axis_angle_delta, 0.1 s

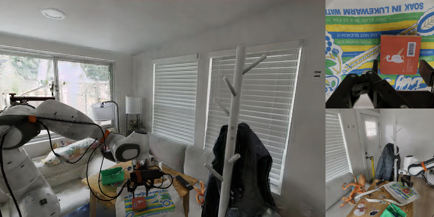R 402 -128 59, 1 0 -100, -87 49 -1, 65. Camera -71 -740 629, 70 70 -14, 71 -71 4

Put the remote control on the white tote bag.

position: -0.2 0.3 0.6; rotation: -0.22 0.44 -0.87 0.7; gripper: 6.6
